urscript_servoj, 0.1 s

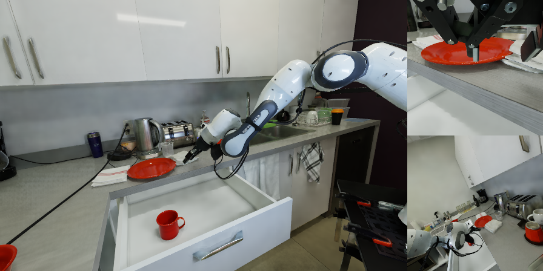R joints -2 48 7 -90 -13 183 12, 857 78 66, 71 10 -69, 7 -99 -7, 57. Camera 371 700 380, 51 -83 -24, -86 -50 -8
servoj([-0.0408, 0.8324, 0.1227, -1.5668, -0.2354, 3.1992, 0.2016])
rq_move(88)

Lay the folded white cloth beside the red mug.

servoj([0.0084, 0.8153, 0.0433, -1.5641, -0.1787, 3.1940, 0.2834])
rq_move(91)
